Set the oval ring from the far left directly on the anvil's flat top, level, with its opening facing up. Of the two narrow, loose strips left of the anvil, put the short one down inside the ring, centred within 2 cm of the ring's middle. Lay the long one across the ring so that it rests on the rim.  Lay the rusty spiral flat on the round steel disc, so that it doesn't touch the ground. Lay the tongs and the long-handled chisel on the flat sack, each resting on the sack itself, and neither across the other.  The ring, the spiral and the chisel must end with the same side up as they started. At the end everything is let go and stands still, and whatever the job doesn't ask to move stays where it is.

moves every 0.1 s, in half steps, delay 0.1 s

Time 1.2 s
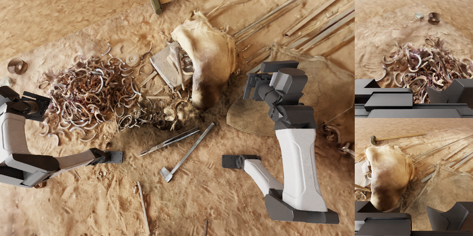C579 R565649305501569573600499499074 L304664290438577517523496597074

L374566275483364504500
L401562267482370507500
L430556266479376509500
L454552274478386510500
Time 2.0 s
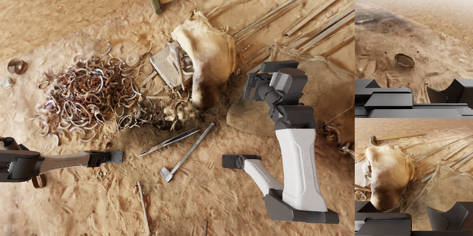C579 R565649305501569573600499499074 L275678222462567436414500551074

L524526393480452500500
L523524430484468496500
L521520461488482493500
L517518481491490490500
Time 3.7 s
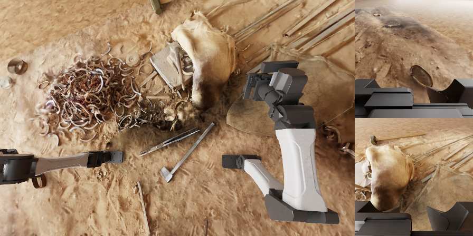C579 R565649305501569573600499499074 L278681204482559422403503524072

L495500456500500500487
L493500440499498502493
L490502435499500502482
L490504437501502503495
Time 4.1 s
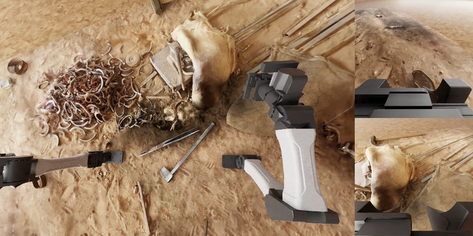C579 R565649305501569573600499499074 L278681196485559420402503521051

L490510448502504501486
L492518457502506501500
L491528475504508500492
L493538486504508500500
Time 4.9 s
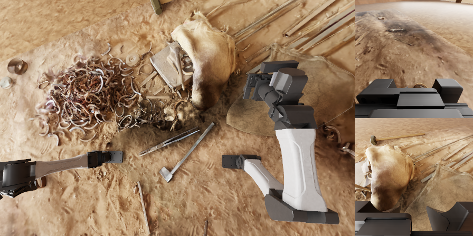C579 R565649305501569573600499499074 L276684184486556418402502518034

L497550503507508499500
L498546506507506499500
L498538506507506499500
L498536504507506499500
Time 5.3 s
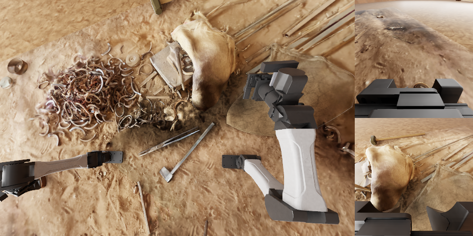C579 R565649305501569573600499499074 L276688184486556419402502519034

L500536504507506499500
L501540503507506499500
L503540503505506498500
L503538503506506496500
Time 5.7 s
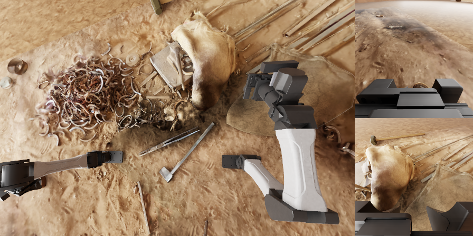C579 R565649305501569573600499499074 L276690184485556419402501519034

L502536505506506496500
L502532505507506499500
L502528505507506499500
L504524506507506499500
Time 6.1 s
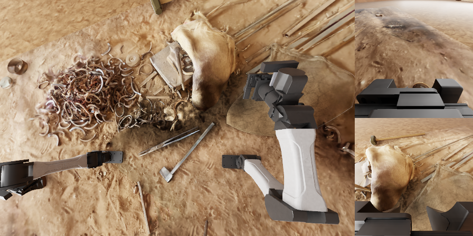C579 R565649305501569573600499499074 L276692184485556419402501519034

L502522505505506498500
L504524506506506496500
L505524504506506496500
L505520504506506496500
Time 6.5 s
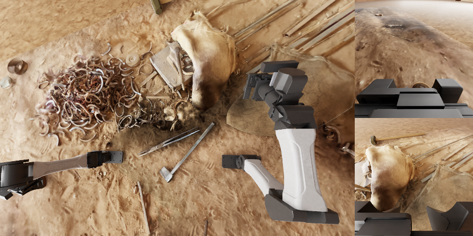C579 R565649305501569573600499499074 L276693184485557419402501519034

L503514503505504498500
L498506504
hold
hold
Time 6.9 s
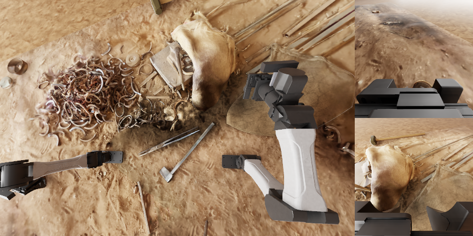C579 R565649305501569573600499499074 L276695184484559421402502521034

hold
hold
L500500500498500499466
L500500500498500499466
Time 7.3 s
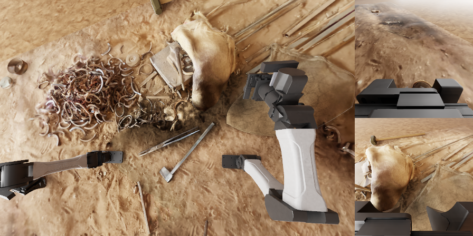C579 R565649305501569573600499499074 L276695184484559421402502522028

L501498498500500500480
L504500500498500499490
L504500500499500497490
L504500500499500497490
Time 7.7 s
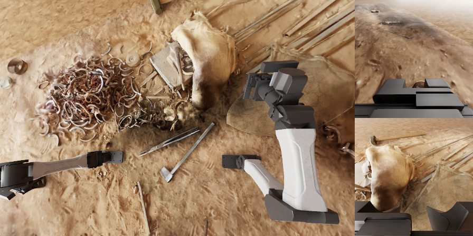C579 R565649305501569573600499499074 L276695184483559421402501522011

L504500500
hold
L504500500
L504500500
L504500500
L504500500
L505500498
L505500498
L504500500
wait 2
L503500497
L503500497
hold
L503482499
L503462499
L504436502
L501408503
L498386514500508506490
L492368523498512514491
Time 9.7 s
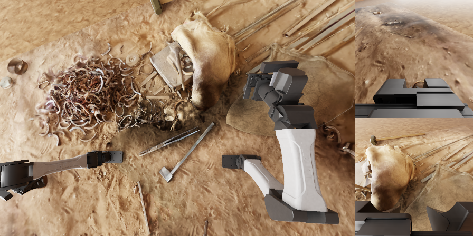C579 R565649305501569573600499499074 L279693185488561422403509522010

L490370544498524521492
L484380563500532522493
L486402579501540522500
L494426586505544519500
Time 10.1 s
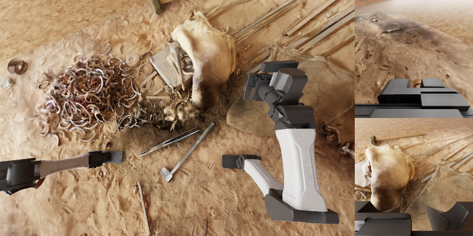C579 R565649305501569573600499499074 L281679190480560422406510533004

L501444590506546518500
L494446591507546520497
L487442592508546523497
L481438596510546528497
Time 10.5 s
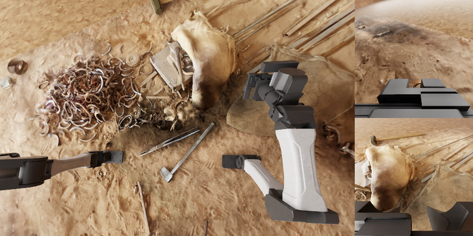C579 R565649305501569573600499499074 L287676203465562429417514553004

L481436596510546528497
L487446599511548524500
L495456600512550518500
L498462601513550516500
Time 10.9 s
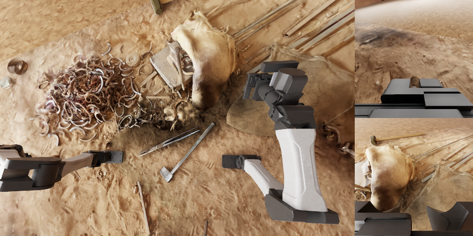C579 R565649305501569573600499499074 L289669216448560439430511571000

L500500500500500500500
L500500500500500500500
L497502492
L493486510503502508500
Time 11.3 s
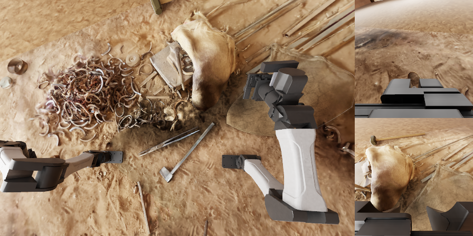C579 R565649305501569573600499499074 L291670220445561443437514577000

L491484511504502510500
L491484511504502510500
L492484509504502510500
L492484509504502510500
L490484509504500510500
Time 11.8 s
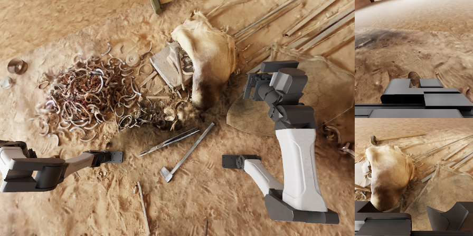C579 R565649305501569573600499499074 L291670220445561444438515577000

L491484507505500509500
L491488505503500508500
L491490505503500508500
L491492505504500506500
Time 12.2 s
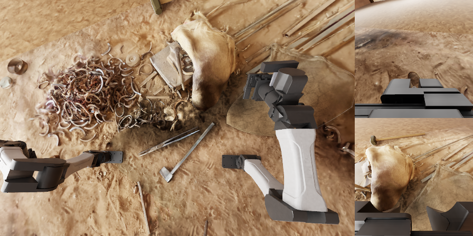C579 R565649305501569573600499499074 L291670221444561444438514577000

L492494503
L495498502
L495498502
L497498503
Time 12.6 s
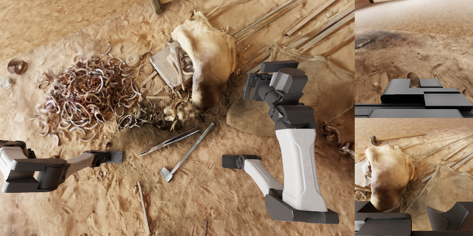C579 R565649305501569573600499499074 L290669221443560444438512577000

hold
hold
L500502500504502502514
L503506497503506503508
L509512493505510504518
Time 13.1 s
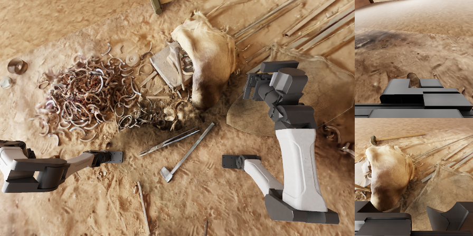C579 R565649305501569573600499499074 L290668221442560445438511578007

L517520492506516502505
L521526487504518500524
L518528488504522500510
L519530491506526502523
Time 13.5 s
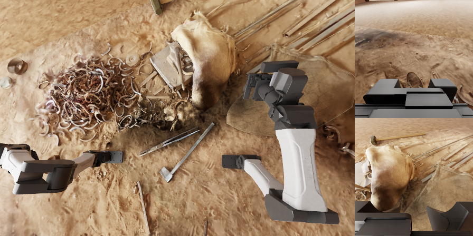C579 R565649305501569573600499499074 L293670220437559450441505581030

L518530493506528502513
L510524496504524500509
L507520499503522499514
L506520500503522499518
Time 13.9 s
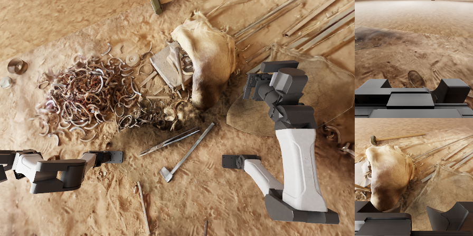C579 R565649305501569573600499499074 L296672218431559458448501586051

L513526499503520499509
L514526497501518498500
L512524497501518498511
L512524497501518498511
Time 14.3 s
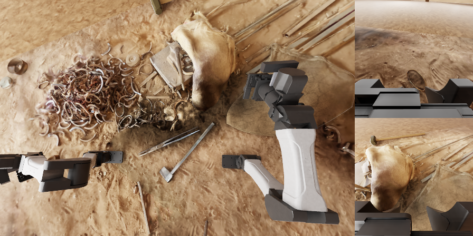C579 R565649305501569573600499499074 L297674217427558464454497589066

L512524497501516498506
L509520499501514498500
L506518502500510496500
L506516502498508495500
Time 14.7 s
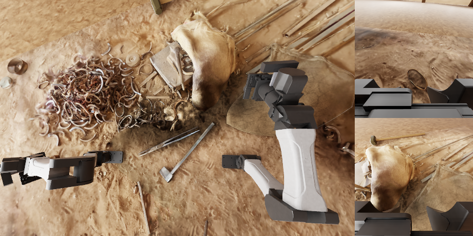C579 R565649305501569573600499499074 L298675216425558468458495591075

L506516502498506495500
L506516500498506495500
L507516499498504495500
L507516499498504495500
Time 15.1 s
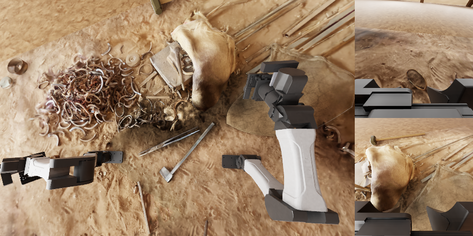C579 R565649305501569573600499499074 L298675216424558470460495592075

L505512498
L503506499
hold
hold
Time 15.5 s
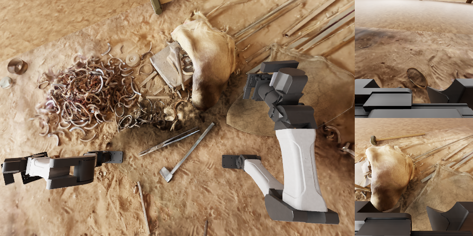C579 R565649305501569573600499499074 L299677216425559471461497592075

hold
L491504490500498500493
L482508481499496497493
L468516469497494497488
L456520464498494495492
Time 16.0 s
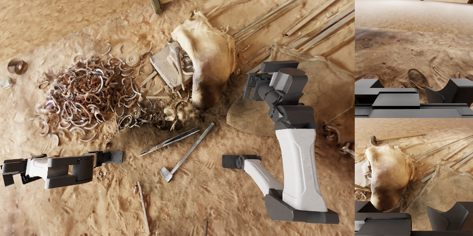C579 R565649305501569573600499499074 L298678214426559469460497591064

L444512457498494499481
L433502454497494503494
L428490459497496507486
L429486468495498511500
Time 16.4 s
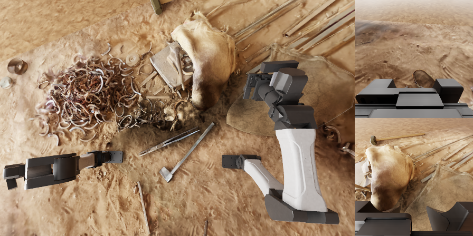C579 R565649305501569573600499499074 L294686207433565465455502589039

L442488478497500512493
L454494485498500510500
L463496489498500510500
L468498493498500510500
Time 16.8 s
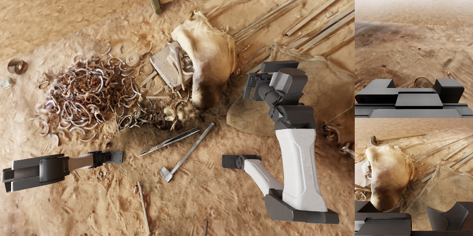C579 R565649305501569573600499499074 L289689204432564464454502589036

L474504495497500507500
L482512497
L488520497
L494526498
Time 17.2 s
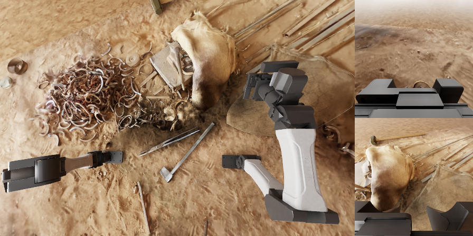C579 R565649305501569573600499499074 L285689203429561463454501589035

L496526498
L496526498
L496522498
L496520498
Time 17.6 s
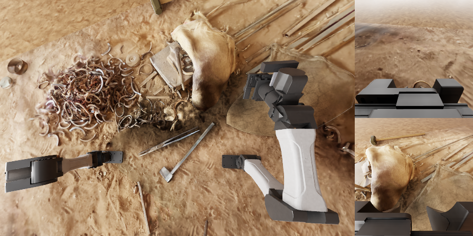C579 R565649305501569573600499499074 L285692203429561463454501589035

L496518498
L496518498
L499518497
L499518497
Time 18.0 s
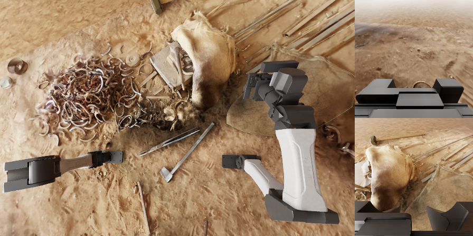C579 R565649305501569573600499499074 L284694203429560463454501589035

L501518498
L499518497
L501516498
L501514498
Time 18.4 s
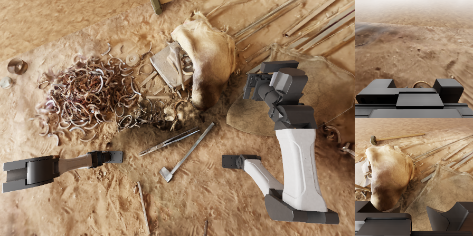C579 R565649305501569573600499499074 L284695203429560463454501589035

L500512500
L502512501
L503512499
L503512499
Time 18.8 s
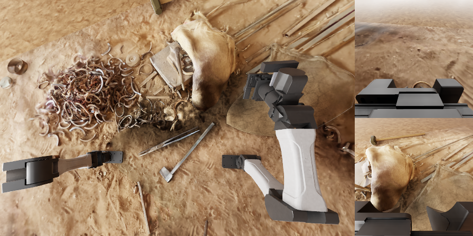C579 R565649305501569573600499499074 L284695203429560463454501589035

L503510499
L503506499
hold
hold
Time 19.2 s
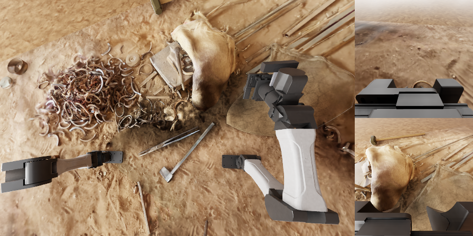C579 R565649305501569573600499499074 L284696203430561463454501589035

hold
L500502500501500498465
L500500500501500498465
L500500500501500498480
L500502500501498498487
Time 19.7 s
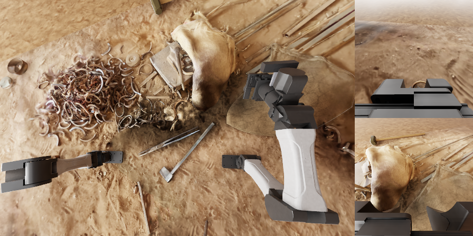C579 R565649305501569573600499499074 L284696203429561464455501589014

L500500500501498498487
L500500500501498498487
hold
hold
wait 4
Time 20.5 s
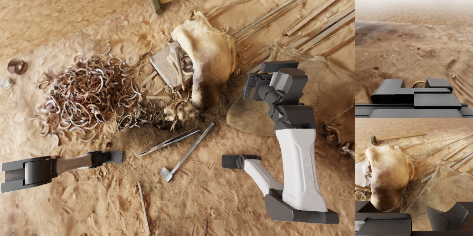C579 R565649305501569573600499499074 L284696203430561464455501589014

hold
hold
L501484498
L501468498
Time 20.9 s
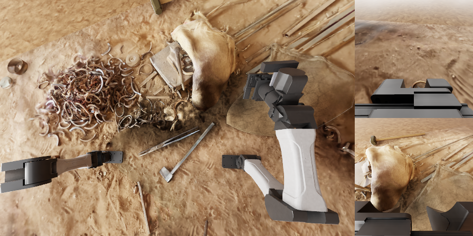C579 R565649305501569573600499499074 L284697203430562464455501589014

L501442498
L500416500498502504490
L500394511496506509490
L496382520497510512490
